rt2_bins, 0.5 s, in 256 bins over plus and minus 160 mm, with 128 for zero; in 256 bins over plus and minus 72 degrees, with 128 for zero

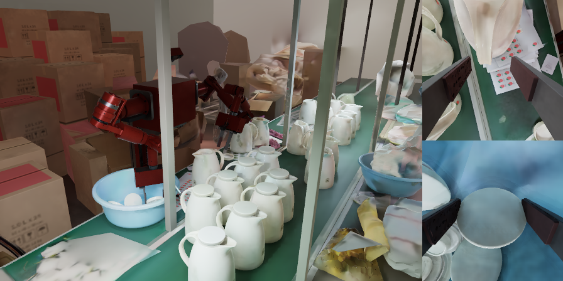R 220 -354 51, -8 5 -100, 58 81 0, 77. L 319 67 201, -9 -41 -91, -97 25 -1, 51. Camera 1133 -1244 794, -53 78 -34, 83 56 0

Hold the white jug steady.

0 129 128 128 128 128 128 157 134 137 125 127 128 128 121
